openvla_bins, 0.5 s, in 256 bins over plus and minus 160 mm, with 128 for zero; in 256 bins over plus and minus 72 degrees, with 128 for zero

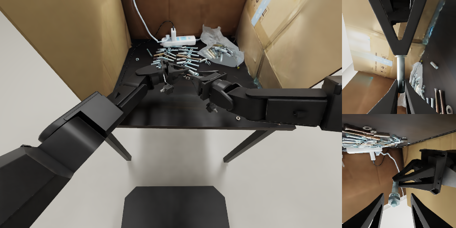R 93 -136 551, -57 -55 61, -82 42 -38, 40. L 59 -167 584, 98 -22 4, 11 67 74, 10. Base. Camera 555, 0 -50 -87

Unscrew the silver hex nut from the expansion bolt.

128 128 123 68 68 191 103 128 129 128 128 128 128 0 128 128 128
